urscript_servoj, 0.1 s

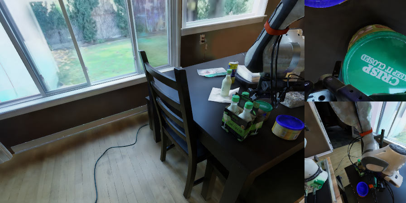R joints -15 22 -18 -136 14 156 -10, 408 -290 42, -2 -1 -100, 59 81 -2, 88. Camera 105 394 494, 77 -33 -54, -44 -89 -8
servoj([-0.2697, 0.3926, -0.3083, -2.3711, 0.2429, 2.7294, -0.1768])
rq_move(0)

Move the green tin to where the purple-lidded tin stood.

servoj([-0.2801, 0.3528, -0.2963, -2.4113, 0.2530, 2.7359, -0.2061])
rq_move(6)
